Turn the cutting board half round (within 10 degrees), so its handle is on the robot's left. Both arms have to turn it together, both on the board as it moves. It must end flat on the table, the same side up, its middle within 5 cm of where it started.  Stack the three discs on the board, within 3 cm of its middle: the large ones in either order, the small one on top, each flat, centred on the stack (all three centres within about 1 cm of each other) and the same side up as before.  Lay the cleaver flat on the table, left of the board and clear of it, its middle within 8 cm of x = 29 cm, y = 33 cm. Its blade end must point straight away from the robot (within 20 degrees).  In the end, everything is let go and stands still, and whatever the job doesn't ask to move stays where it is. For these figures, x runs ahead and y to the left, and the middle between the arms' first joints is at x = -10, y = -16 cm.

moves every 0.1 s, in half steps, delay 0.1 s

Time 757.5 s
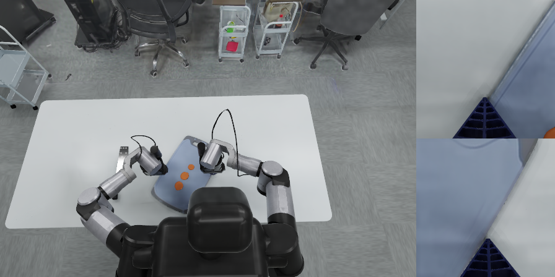C566 R507818340501600504600499503000e559730309 L434818334499600508600501504000e397729282

R484498557509500503500 L516502435490502499500e490512476
R479498555509500503500 L523502436489502497500e496514479
R476498553509500503500 L529502442489500497500
R474498550513502510500 L535500445490500499500
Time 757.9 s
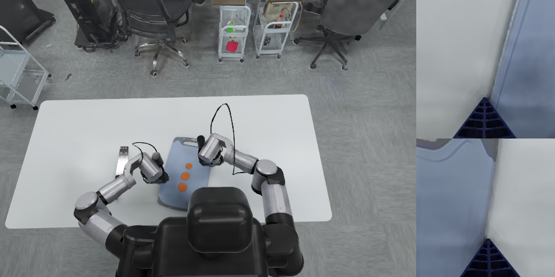C566 R504818351500600510600500504000e554729310 L436818322499600501600501504000e395730278

R471498547516500513500 L536500446491502497500
R469500543517500517500 L541500447491502497500
R465500541519500518500 L542500449491502497500
R462500536521498518500 L548500454491502497500
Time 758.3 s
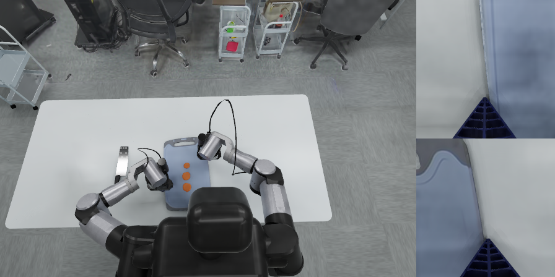C566 R500818361490597523600509504000e554729310 L443818312499600495600501504000e396732278

R456500533523498520500 L548500457491502497500
R454502527523498522500 L552498461493502499500
R454502524524498524500 L555498464493502499500
R453504519523496525500 L556498471494502497500
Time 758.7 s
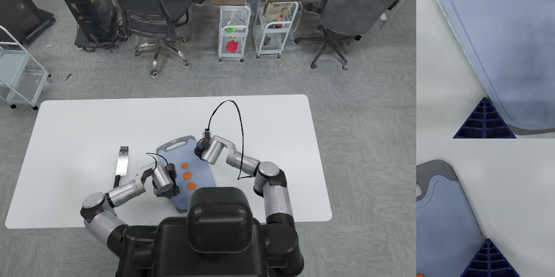C566 R491818369476588540597523507000e558733308 L452818304499599489600501504000e400736279

R452504515520494525500 L555498475
R469504503510498515500 L535498487
R476504499503498511500 L527498493499502499500
R473502502503496511500 L525498494
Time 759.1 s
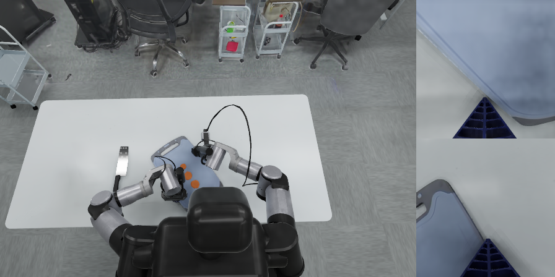C566 R485818372465580548593534512000e560736306 L460818300500599487600501503000e404739281

R484496502501500507500 L517492494e504488518
R499488501501502501500 L500486494e489476514
R500464503 L491464497
R503446506 L496446496
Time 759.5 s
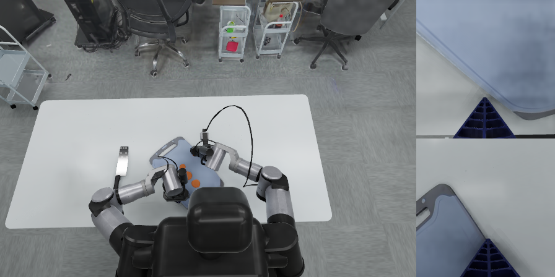C566 R484816373463579549592536512000e561736306 L462814298500599487600500503000e404737284

R499458504 L497462503
R497484500 L497488503
hold
hold
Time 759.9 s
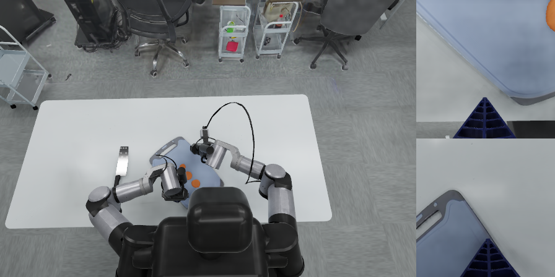C566 R483810373462578549592537513000e563734307 L462810299500599487600500503000e403734285

hold
R510502476494500494500 L486500526503500500500
R518502453490500490500 L476500553506500500500
R518500442489498492500 L472500568508498500500
R519502440489498492500 L474500567508498500500
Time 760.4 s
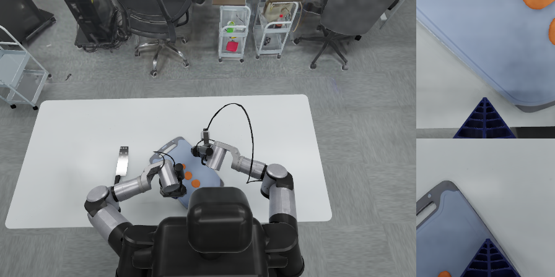C566 R486810366466583545594533511000e566734307 L458810307501600491600500502000e402732285

R521504442487498490500 L474500567510498501500
R519502440487498490500 L472500568510498501500e497480514
R521500442489500492500e514508491 L472502568508498500500e500480514
R519502440489500492500e515512490 L471502567507498501500
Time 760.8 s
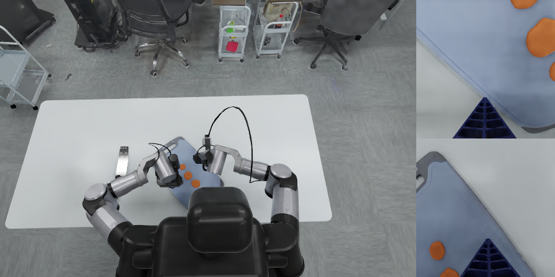C566 R491811354473589537596526508000e569733306 L453810320500600497600500503000e402729287

R518500442487500493500 L472502565510498501500
R518498442489498492500 L474500567510498501500
R519500443489500492500 L474500567508500500500
R519502440489500492500 L475500568508500500500
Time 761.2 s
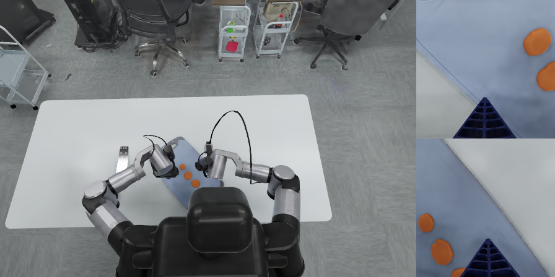C566 R495811342478593529598521506000e572734305 L447811333500600503600500502000e402728289

R522502440487498490500 L477502567508498500500
R522502440487498490500 L477500567508498500500
R521502442489500492500e507514490 L474500567508498500500
R521502442489500492500e506516489 L475500568510498501500
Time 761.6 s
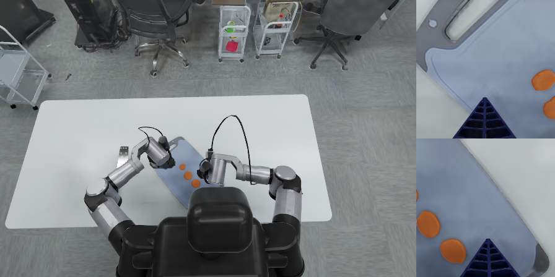C566 R501812330485597521599514504000e573735305 L442811346499600509600500503000e405727292

R518500442487500493500 L474502567510498501500e520508511
R516500440487498493500 L477500567510500498500e521510513
R519502440489498492500 L475502565508498497500
R522502440487500490500 L472500565508498500500
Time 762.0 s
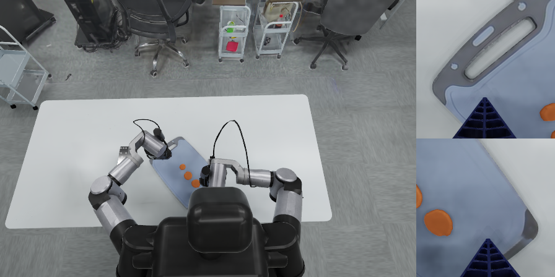C566 R505812318491599513600509503000e574737303 L436811360500599515600500503000e409728295

R521502442487500490500 L475500565508498500500
R521502442489498492500 L475500565508498500500
R521502439487498493500 L474500567508498500500
R521502439486500492500 L474500567508498500500
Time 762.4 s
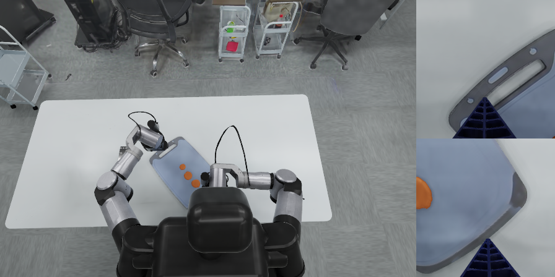C566 R509812306497600503600503503000e574738302 L431812373499598521600500502000e414727299

R508510469493500493500 L489508534
R494518494e490492510 L501518504
R493530504e493492507 L507530496
R500536506 L506538497
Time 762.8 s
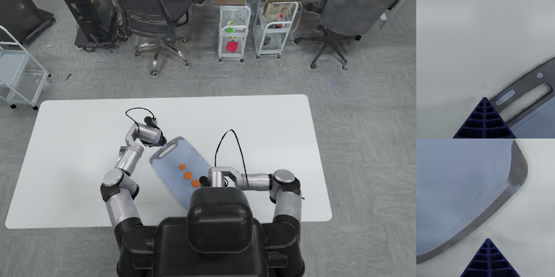C566 R510815303500600500600500503000e573738302 L430815377499597524600500503000e419727302

R501524507 L500526492
R497510509 L500510486496500501500
R507500521 L490500479
R517498531 L480500472496500499500
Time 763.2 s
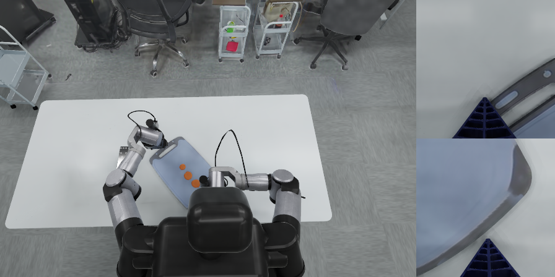C566 R511818305500600500600500504000e574738302 L430818375499597522600500503000e418729300

R530498546 L467502456
R534498553 L466502449494500500500
R534498559 L468502441494502500500
R529498562 L475502439493502499500
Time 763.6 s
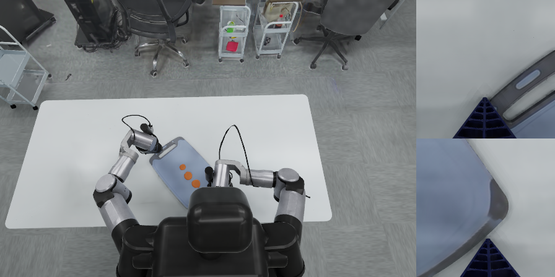C566 R518818314501600499600499504000e577735303 L423817366499598520600500504000e409729294

R523498565 L480504435493500499500e460510458
R522498566 L487506436493500499500e466512458
R516498566 L491506432491502497500
R512498568 L495506431490502499500
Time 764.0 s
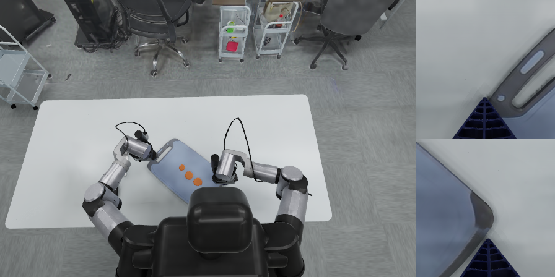C566 R524818326501600499600499504000e578732305 L418817354499599516600501503000e401729286

R505498569504502501500 L498504431490500499500
R499498566506502503500 L502504432491500497500
R494498564506500503500 L506504431491502497500
R491498564506500503500 L511504432491502497500
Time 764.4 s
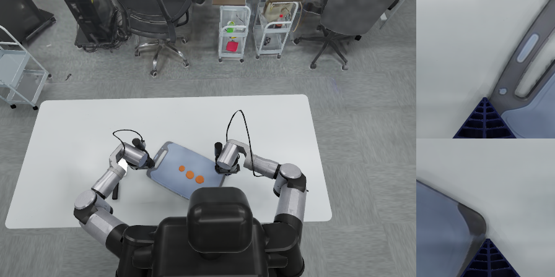C566 R526818339502600502600498503000e575730307 L416818341499599510600501504000e395728279

R484498562506500503500e465504507 L515504433491502497500
R481498562506500503500e459504507 L516504435491502497500
R476500558504502504500 L521502436491502497500
R472498560507502504500 L526502436491500497500
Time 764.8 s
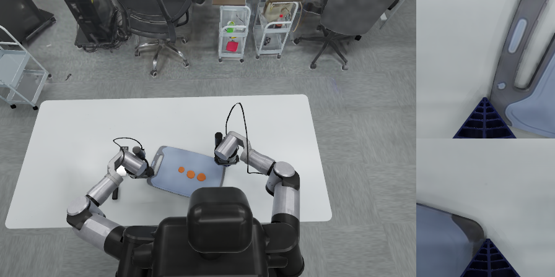C566 R525818351502600506600498503000e567729309 L417818329498600505600501504000e390726273

R469498557507500504500 L529502439494502497500e490508470
R467498554507498504500 L531502440494502497500e491510472
R473500533 L525502463496502496500
R476500521 L521502476496502496500
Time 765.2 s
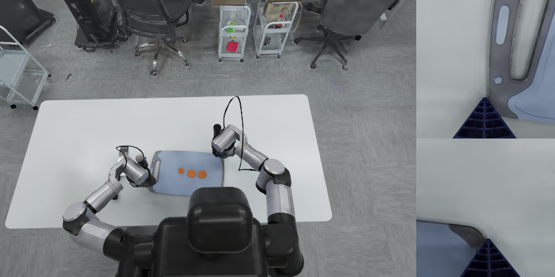C566 R522818362501599510600498503000e559728311 L420818318498600501600502504000e388726269

R475500520501500504500 L521500476
R482492513 L514494480
R492486503 L504488490
R496464499 L499464499
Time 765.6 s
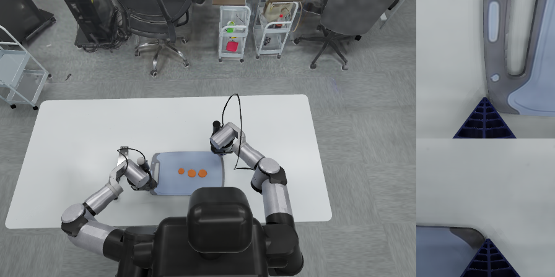C566 R520817364500599511600500503000e556726311 L421817315500600499600500503000e387725267

R500446500 L496446501
R499462504 L496462504
R496486501 L499488504
hold
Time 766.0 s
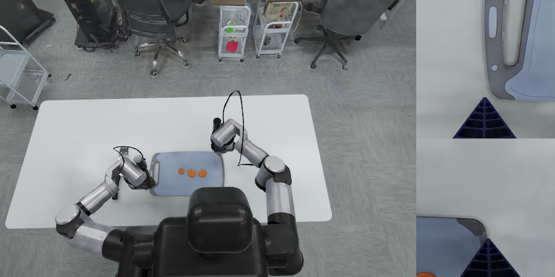C566 R520810364499599511600500503000e559724312 L421810315500600500600500503000e386721267

hold
hold
hold
R513490487500498503540 L527500510500494500540
R527480473503494506540 L554500516500486500540
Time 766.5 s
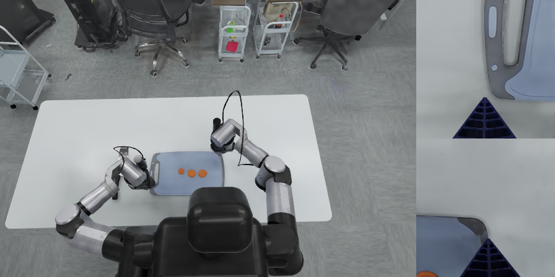C566 R521809363499599511600501504010e563724312 L422810315499600500600501506010e387723268

R532476467506492508540 L571500522501486499540
R524476464504492510540 L567500521500486500540
R525476466504492510527 L568500522500486500533
R528476466504492510512 L565500522500486500518
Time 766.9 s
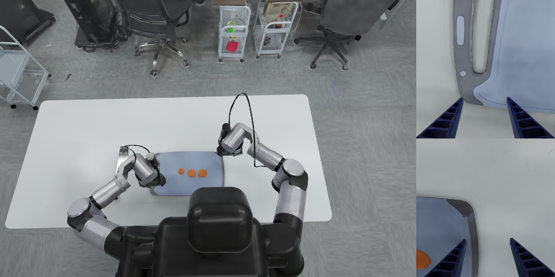C566 R528804357492599514599506508069e579724308 L436810319500600500599500517072e393729275

R528476466504492510500 L565500522500486500505
R525474466504492510500 L565500522500486500500
R524474467504494510500 L565500522501486499500
R527474467504494510500 L565500522501484499500
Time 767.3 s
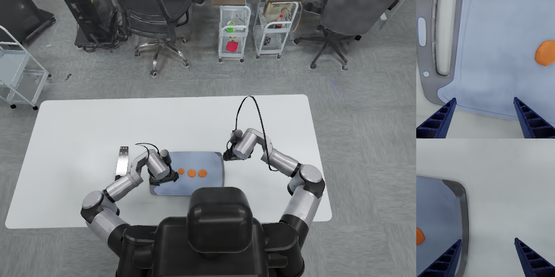C566 R534799350485598516598513513070e593722302 L449810324500600500596500528077e402735283

R528476469504492510500 L565500519500484500500
R528476469504492510500 L567500521500486500500e547502543
R527474467504494510500e552492456 L565500522500486500500e546496545
R527474467506494508500e549490453 L564500523500486500500
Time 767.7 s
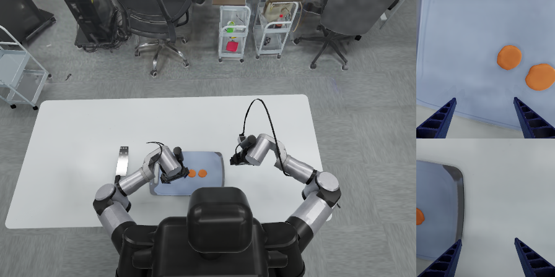C566 R541794343478596518597519518070e605719294 L462810328500600500592500539077e412737290

R528476466506492508500 L567500521500486500500
R529474467504492510500 L564500521500484500500
R517484483503496506500 L564500521500484500500
R503494497 L561500521500484500500e553488535
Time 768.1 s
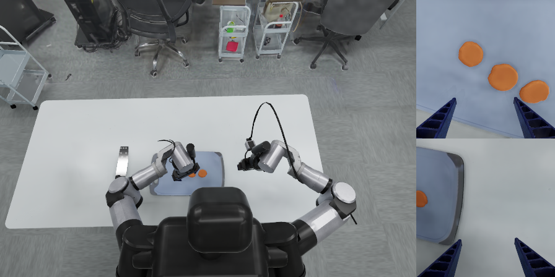C566 R546790337473594519595523522070e612716286 L476810332500600500587500549077e422738296

R496500501 L538500512500492500500e530482527
L531500514501494501500
L535502512499490501500
L540500511500492500500
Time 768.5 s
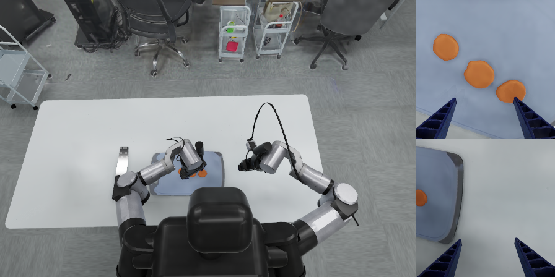C566 R546790337473594520595523523070e613715286 L484810335500600500584500555077e429736300

L523500508500494500500
L520504505500496500500e516488513
L518508507500496500500e516486513
L516508507501496501500
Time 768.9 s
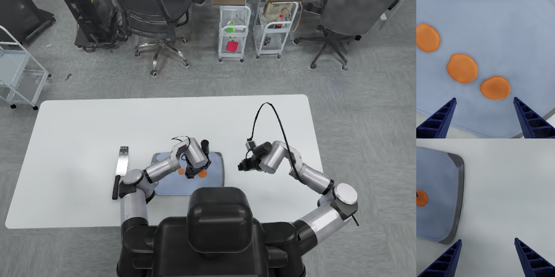C566 R546790337472594520595523523070e613715286 L489811336500600500581500558077e434736302

L513508504
L514506503
L513506504500498500500
L514506506
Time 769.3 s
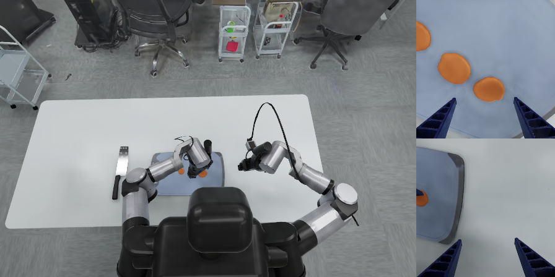C566 R546790337472594520595523523070e613715286 L491812337500600500580500560077e436735303

L510504504500496500500
L507502501
Le500492506
Le499492504
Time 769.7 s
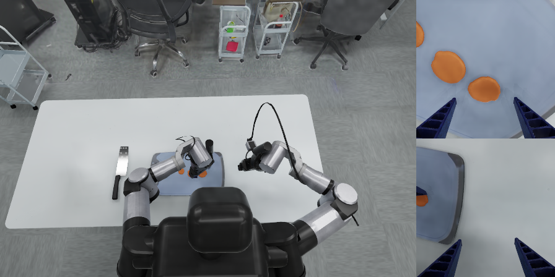C566 R546790337472594520595523523070e613715286 L493813337500600500579500561077e438735304

L497500503
hold
hold
hold
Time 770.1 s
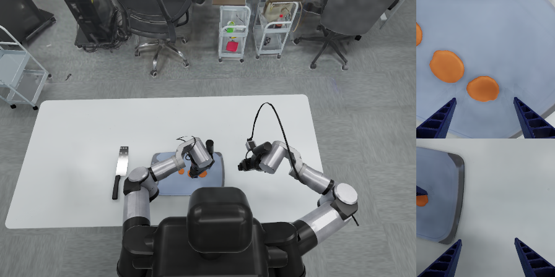C566 R546790337472594520595523523070e613715286 L492813337500600500579500561077e438735304

hold
L496512501500500500493
L494524503500500500493
L494522500500500500486
L500514497500502500486
L503506497500502500486
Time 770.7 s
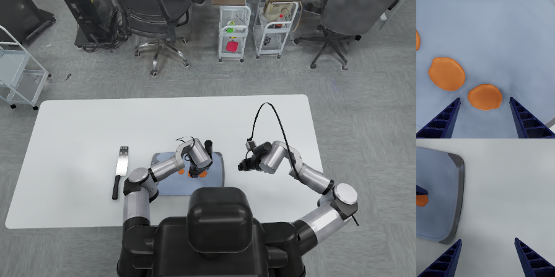C566 R546790337472594520595523523070e613715286 L491816338500600500580500561059e437735303

L503504497499500499486
L504502499499500499486
L504502499500500500486
L504500499500500500486
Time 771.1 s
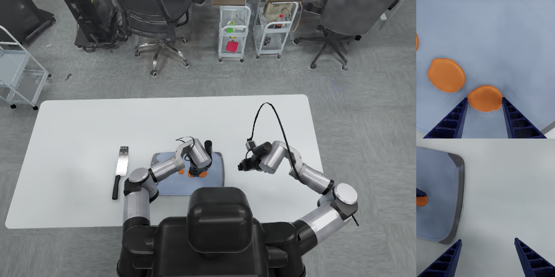C566 R546790337472594520595523523070e613715286 L491817338500600500579500561046e438736303

L504500499500500500486
L504476499500500500493
L503452500500500500493
L500462503501500499493
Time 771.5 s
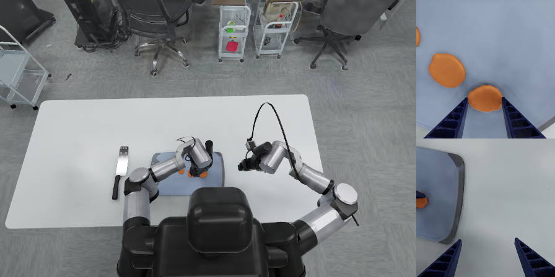C566 R546790337472594520595523523070e613715286 L492812337500600499579501561046e437735304

L497486503
hold
hold
hold
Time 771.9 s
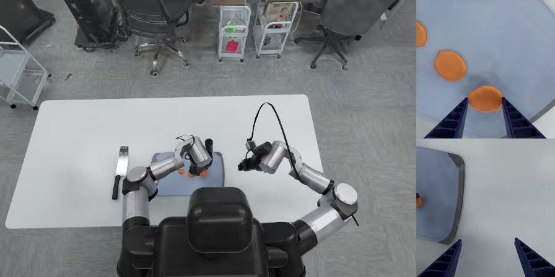C566 R546790338472594520595523523070e613715286 L492811338500600500580500561046e435734304

L476502502
L456506502
L448508502
L456506502
L470504502
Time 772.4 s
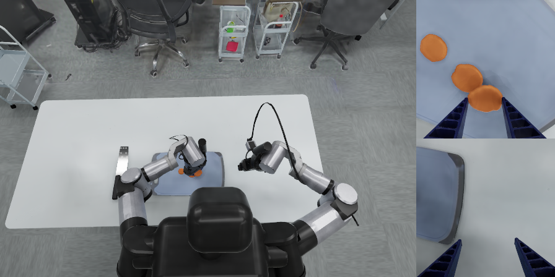C566 R546790338472594520595523523070e613715286 L482812338500600500579500561046e430734303

L477502500
L480502500
L476504502
L482502502
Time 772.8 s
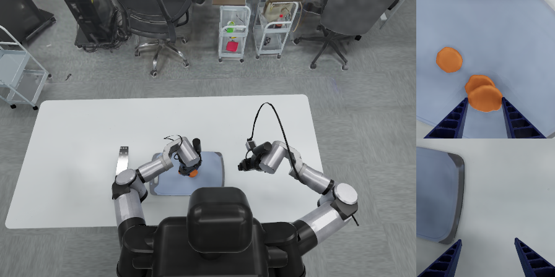C566 R546790338472594520595523523070e613715286 L478813338500600500579500561046e426734301

L486502500
L493500501
L497506500
L499510501
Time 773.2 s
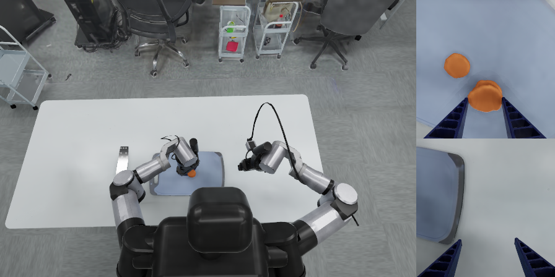C566 R546790338472594520595523523070e613715286 L476813338500600500579500561046e424734301

L499514501
L500512500
L501506499
hold
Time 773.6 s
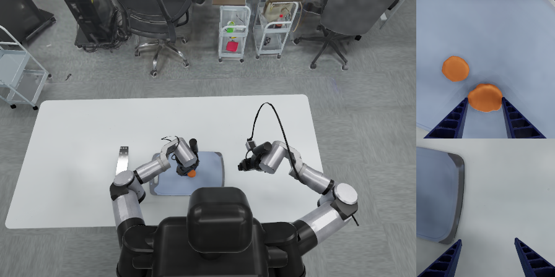C566 R546790338472594520595523523070e613715286 L476815338500600500579500561046e424734300

hold
hold
L500500500500502500520
L501498499500502500520
L490484502500500500513
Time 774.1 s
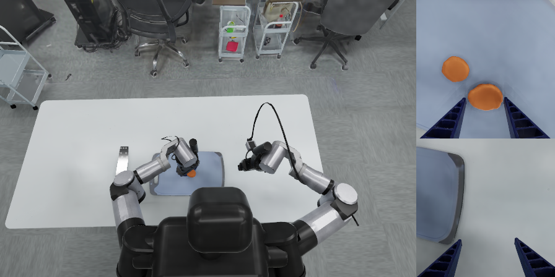C566 R546790338472594520595523523070e613715286 L476815338500600500580500560063e424734300

L476470504
L465476510
L466490509
L469498506
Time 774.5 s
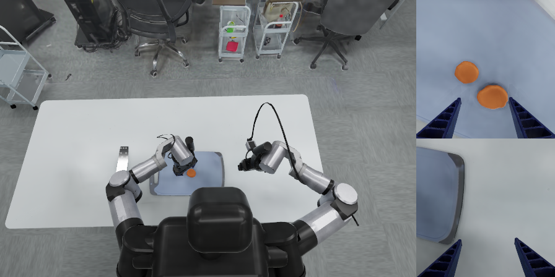C566 R546790338472594520595523523070e613715286 L470811339500600500580500560064e420732300

L480498503
L486502503
L486504503
L484504504
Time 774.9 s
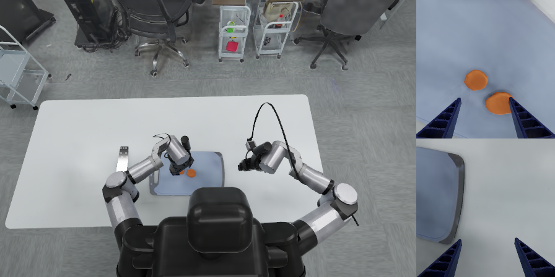C566 R546790338472594520595523523070e613715286 L467812340500600500580500560064e418732299

L484504504
L486504503
L484504504
L489502503
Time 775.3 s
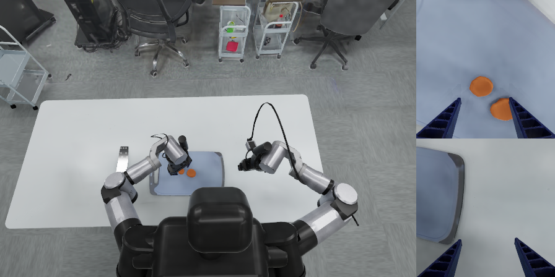C566 R546790338472594520595523523070e613715286 L464813340500600500580500560064e417732298

L493500501
hold
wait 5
L499512501500500500493
L497524500500500500493
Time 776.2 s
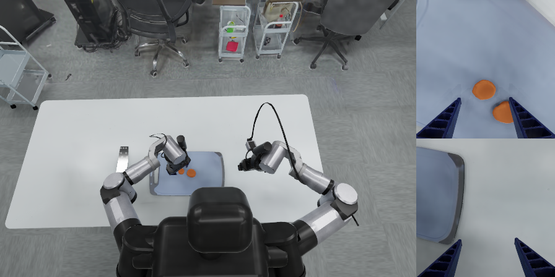C566 R546790338472594520595523523070e613715286 L463813341500600500580499560062e417732298

L497524497499500501486
L500516497499500501486
L501508501500500500486
L501504499500500500486
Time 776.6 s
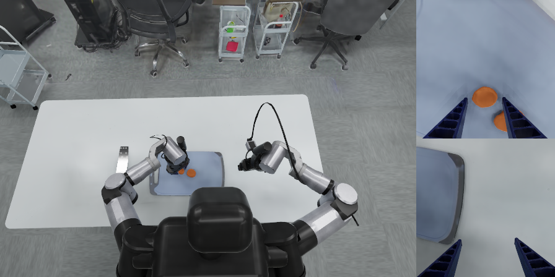C566 R546790338472594520595523523070e613715286 L463816341500600500580500561043e417733297

L501502499500500500486
L501502499500500500486
L501500499500500500486
L501500499500500500486
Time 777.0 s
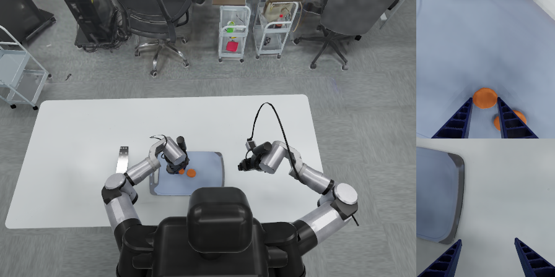C566 R546790338472594520595523523070e613715286 L463817341500600500579500561034e417733298

L501476499500500500493
L500452500500500500493
L500462506501500501493
L500486503
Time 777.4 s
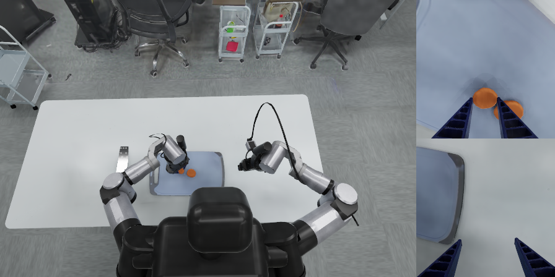C566 R546790338472594520595523523070e613715286 L463811341500600500579500561033e416731298

L499500499
hold
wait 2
L524502496
L544502493
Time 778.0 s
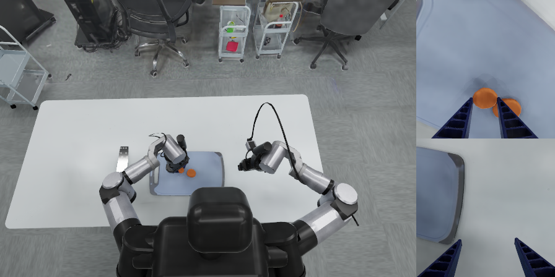C566 R546790338472594520595523523070e613715286 L464811340499600500579501561033e417731299

L544500493
L531500497
L530502495
L527502496
